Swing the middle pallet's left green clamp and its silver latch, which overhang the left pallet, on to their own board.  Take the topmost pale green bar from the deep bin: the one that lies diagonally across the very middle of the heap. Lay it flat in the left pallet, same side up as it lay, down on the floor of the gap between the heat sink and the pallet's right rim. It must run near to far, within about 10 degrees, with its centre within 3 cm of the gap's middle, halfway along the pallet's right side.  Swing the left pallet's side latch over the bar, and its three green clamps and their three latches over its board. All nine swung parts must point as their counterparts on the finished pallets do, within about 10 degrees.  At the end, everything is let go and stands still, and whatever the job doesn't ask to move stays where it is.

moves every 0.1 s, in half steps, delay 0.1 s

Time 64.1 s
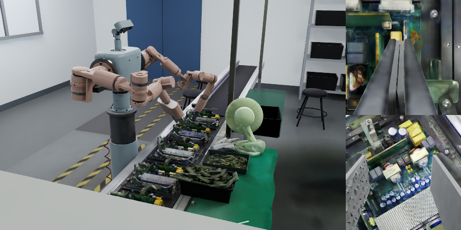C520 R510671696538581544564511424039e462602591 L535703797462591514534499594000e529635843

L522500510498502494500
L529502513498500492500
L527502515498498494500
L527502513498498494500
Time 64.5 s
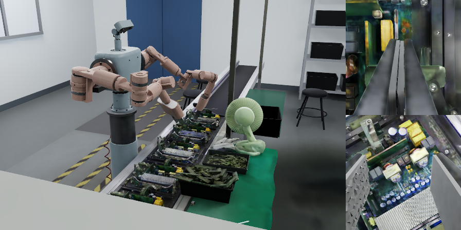C520 R510671696538581544564511424039e462602591 L539703798465593513534500594000e529633844

L527502513498500494500
L527502513498500492500
L527500513498500492500
L527500513498500494500
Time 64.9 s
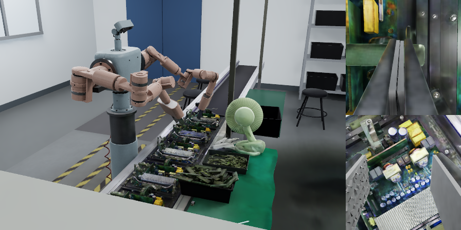C520 R510671696538581544564511424039e462602591 L545703801470595512534499594000e529632847

L527502513498500494500
L527502513498500492500
L527502515498498492500
L520502511
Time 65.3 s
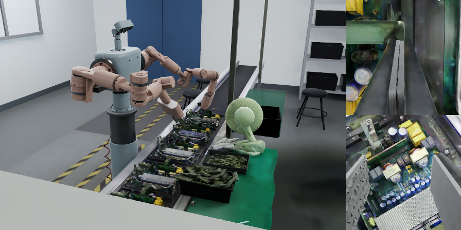C520 R510671696538581544564511424039e462602591 L551703803474596510534499594000e529631849

L519506509499500496500
L522508510498500494500
L525510514498500492500
L525512514498500494500
